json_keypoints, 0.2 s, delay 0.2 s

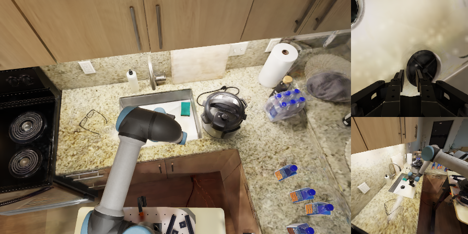R 632 -87 64, -7 -16 -98, -38 -91 18, 22. Camera 39 -131 1501, 45 0 -89, -1 -100 0
{"arm": {"points": [639.7, -67.2, 181.7, 639.5, -67.9, 59.9, 623.8, -105.6, 67.2]}}

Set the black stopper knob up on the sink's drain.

{"arm": {"points": [639.4, -66.0, 173.9, 639.1, -66.4, 52.1, 623.3, -104.5, 59.5]}}
